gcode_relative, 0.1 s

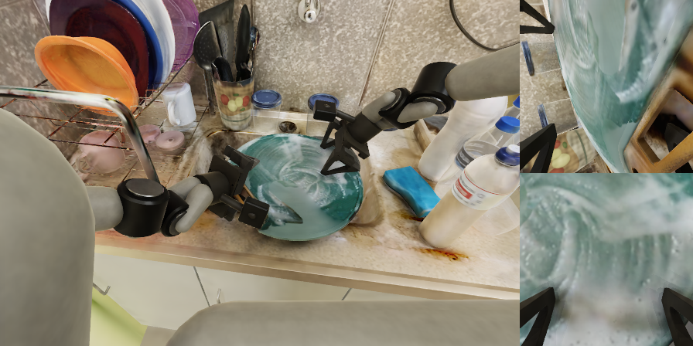R 507 -103 61, 9 52 -85, 99 -16 1, 89. L 434 79 63, 66 -56 -50, -37 33 -87, 89. Base. Camera 65 60 462, 70 -2 -72, -1 -100 1

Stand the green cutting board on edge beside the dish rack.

T2 G91 G1 X0.4 Y-1.4 Z-0.3
